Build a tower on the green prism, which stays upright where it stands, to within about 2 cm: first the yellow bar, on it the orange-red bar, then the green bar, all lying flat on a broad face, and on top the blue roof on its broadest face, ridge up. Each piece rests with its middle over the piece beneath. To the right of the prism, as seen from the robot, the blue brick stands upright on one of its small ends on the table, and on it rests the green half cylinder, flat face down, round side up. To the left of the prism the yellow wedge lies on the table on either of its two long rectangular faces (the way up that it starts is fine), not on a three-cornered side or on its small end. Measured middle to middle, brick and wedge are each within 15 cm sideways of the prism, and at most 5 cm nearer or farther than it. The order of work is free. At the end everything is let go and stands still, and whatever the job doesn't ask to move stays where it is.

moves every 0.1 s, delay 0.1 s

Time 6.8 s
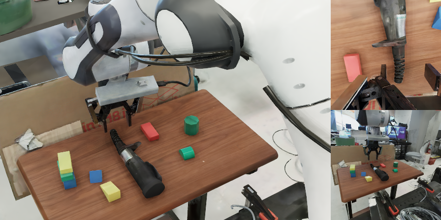C538 R467685467500600500407500462055e522559382

R454487457500506500500
R456489459500505500500
R459492462501505499500
R471499474500504499500
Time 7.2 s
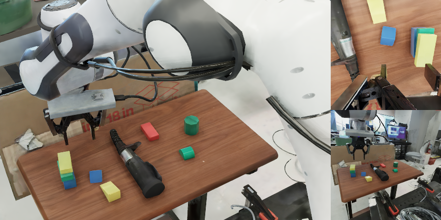C538 R447680450500600500405500469055e517557374

R481504485
R493505497
R497502500
hold
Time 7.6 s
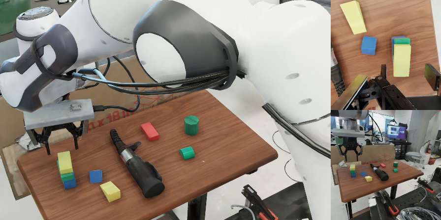C538 R440681444501600500404501471055e514558371

hold
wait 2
R500511500
R500522501500501501500
R499527502
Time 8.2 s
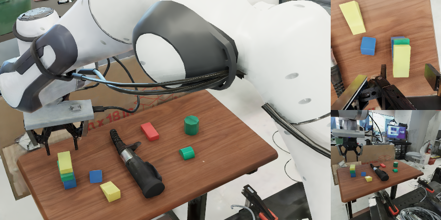C538 R440683444501600499404500472055e514559372

R499524502
R498513501500500500491
R498509501500500500491
R499505501500500500460
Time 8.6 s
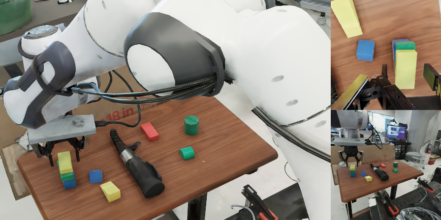C538 R440692444500600500404500473049e511563373

R499503501500500500460
R499500501501500500460
R499500501500500500467
R500491500500500500472
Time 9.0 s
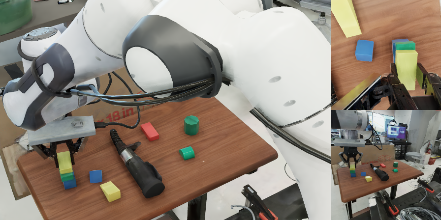C538 R440692444500600500404500473028e511563374

R500482501500500500472
R512478507500500500472
R524483513
R542492524
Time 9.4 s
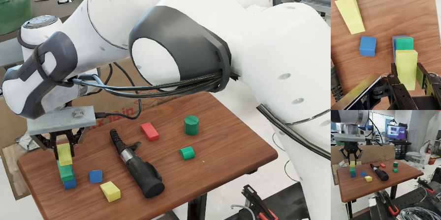C538 R442686446500600499404500473028e514560373

R549494529
R555495532
R556497532
R555499532
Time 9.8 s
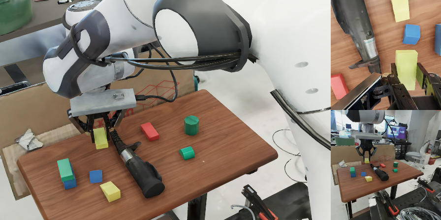C538 R463683458500600499404500473028e522555377

R555499533
R555498533
R555498532
R555499532
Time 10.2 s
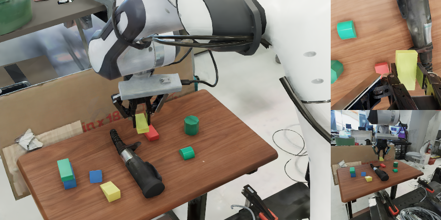C538 R488683472501600499404500473028e530553382

R554500533
R549501531
R545503529
R530507519
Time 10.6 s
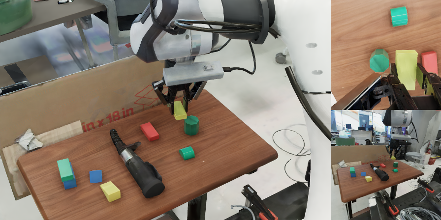C538 R511683484500600500404500473028e537554388

R519508513
R504506505
R499502503
hold
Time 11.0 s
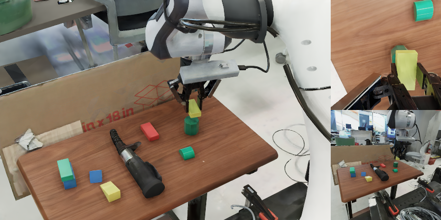C538 R518685489500600499404500473028e538556391

hold
hold
R500507500
R500515499
R500520500
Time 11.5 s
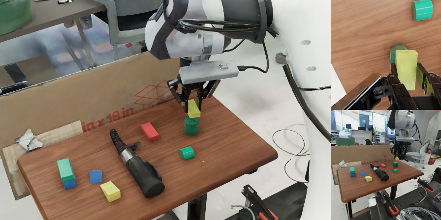C538 R518687489500600499404500473028e538556392

R500518501
R499510501
R499507501
R499504501500499500526
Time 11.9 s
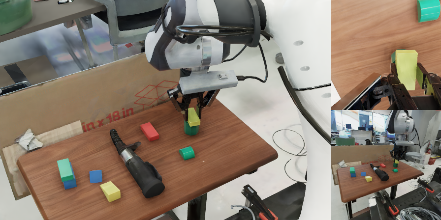C538 R518693488500600499404500473028e537559394

R500503501501499500526
R500501500500500500526
R500499500500500500519
R500490500500500500509
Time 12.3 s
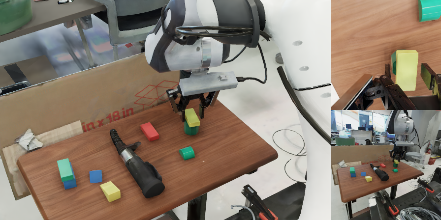C538 R518694489500600500404500472050e537559394

R500481499
R492475497500498500500
R484474495500497499500
R465490494500494499500
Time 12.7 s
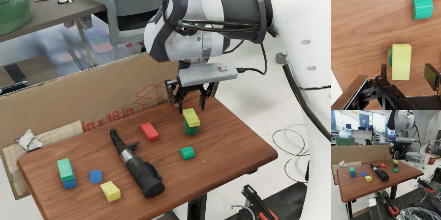C538 R515686489499600500404500470055e538557392

R453503493499492499500
R448517494499492499500
R452519495500492499500
R469517498500494500500
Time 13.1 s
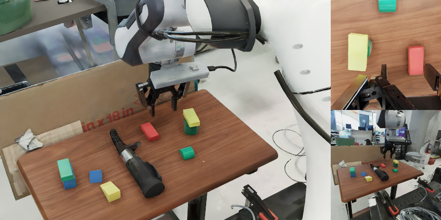C538 R496688486500600500409500460055e532559391

R482514499500496500500
R496508502
R498503501
hold
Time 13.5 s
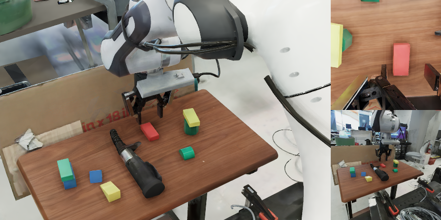C538 R489692486500600500411500455055e529564393

hold
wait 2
R500510499
R500521500
R500527501
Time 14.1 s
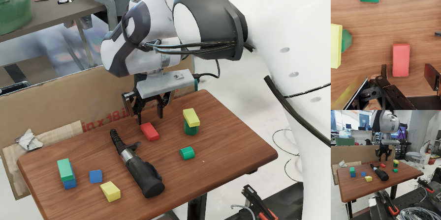C538 R489694485500600499411500455055e528565393

R499525502
R498514502500500500492
R498509502500500500492
R499504502500500501460
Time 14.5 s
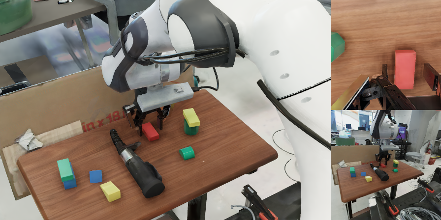C538 R489703485501600499411500455049e527569396

R500502501500500501460
R500500501500500500460
R499500500500500500466
R499491499500500500472
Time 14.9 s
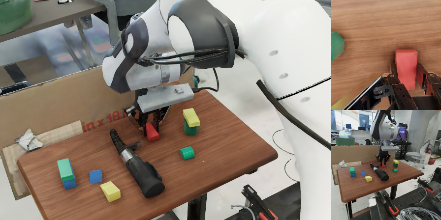C538 R489704486500600499411500455028e527570396

R500483500500500500472
R512472501500502500472
R523468502500503499490
R541467504500506499490
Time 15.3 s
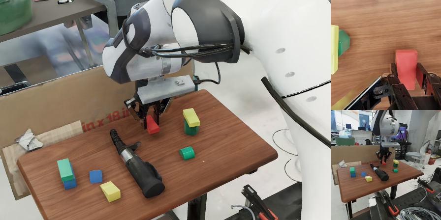C538 R491696486500600500410500457028e529565394

R549467505500508500490
R549473505500509500490
R543478504500508500490
R528490502500506500490
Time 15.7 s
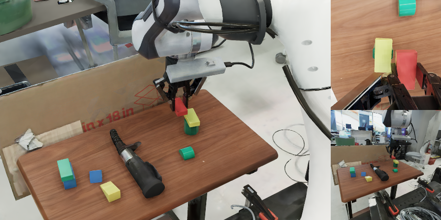C538 R511683488500600500405500468028e537556391

R520498502500504500490
R508503500
R501501501
hold
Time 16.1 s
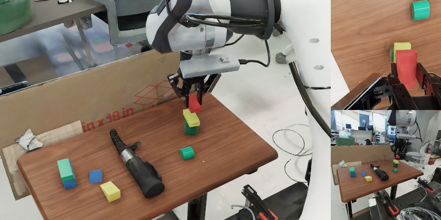C538 R518681489500600500404500472028e540554390

hold
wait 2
R501508500
R501516500
R500520500
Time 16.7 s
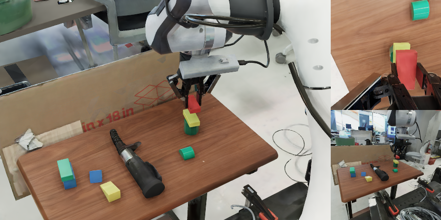C538 R518683489500600500404500473028e540554390

R499517501
R499510501
R500507501
R499504500500500500527
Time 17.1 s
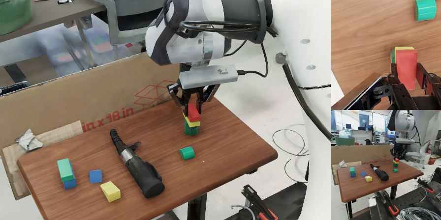C538 R518689489500600500404500473028e539557393

R499502500500500500527
R499500500500500500527
R500499500500500500519
R500489500500500500510
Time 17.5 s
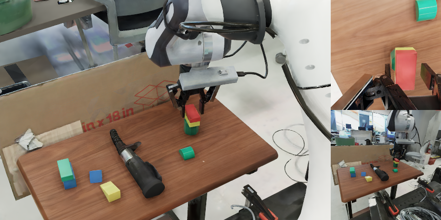C538 R518690489500600500404500472049e539557393

R500480500
R490473492
R480474485
R461484473
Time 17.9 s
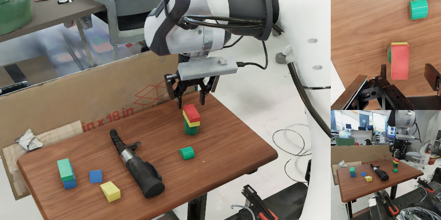C538 R515682488500600500404500472055e539554389

R452491466
R446499462500499499500
R446502464
R448504466
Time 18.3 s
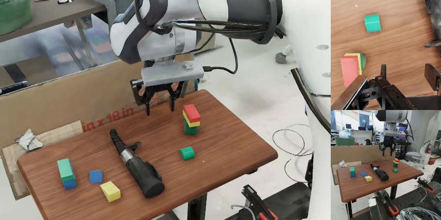C538 R493678474500600500404500471055e535550382

R447503466500499500500
R446504466
R446504466
R446505466
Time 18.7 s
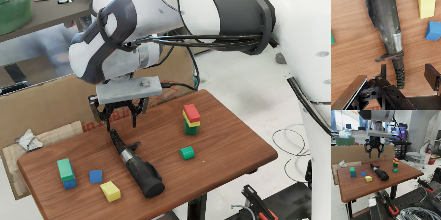C538 R470680460499600499405499470055e528551378

R445505466501499499500
R450506469
R455507472
R470508482
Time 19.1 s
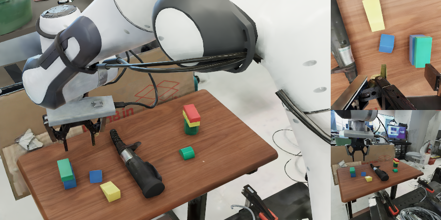C538 R447682446500600500405500469055e520555374

R480509489
R493506497
R498502500
hold
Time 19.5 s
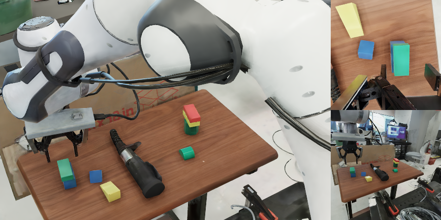C538 R440685442500600500405500469055e516558373

hold
hold
hold
R500510499500497500500
R500521499500496500500
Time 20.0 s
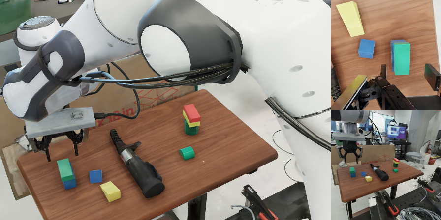C538 R440685442500600500405500469055e515559374

R499527500
R498525502
R498514501499499501491
R498509501499500501491
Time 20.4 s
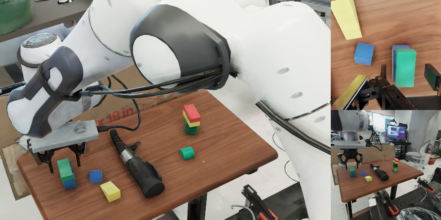C538 R440694442501600500406501466054e513563376

R499504501500500500460
R498502500500500500460
R498501500500500500460
R500501501500500500467
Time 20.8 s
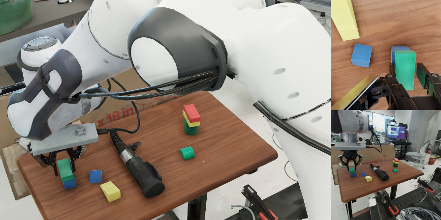C538 R440696442500600500406500466030e512563376

R500492501500500500473
R500482501500500500473
R512476508500500500473
R525479514
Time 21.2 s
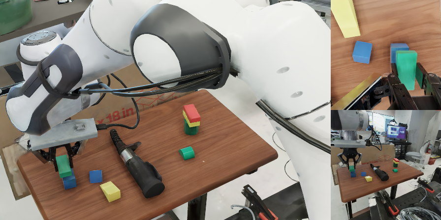C538 R440691443500600500406500466027e514562376

R543486525
R550487531500501500490
R555488534
R555489534500501500490
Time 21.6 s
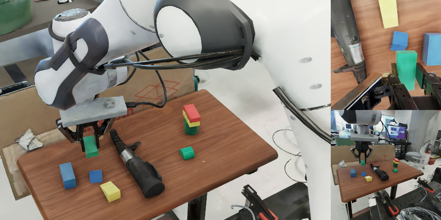C538 R458685453501600500406501467027e522555377

R554491533500502501490
R554491534
R554491534500501501490
R554491534500502500490
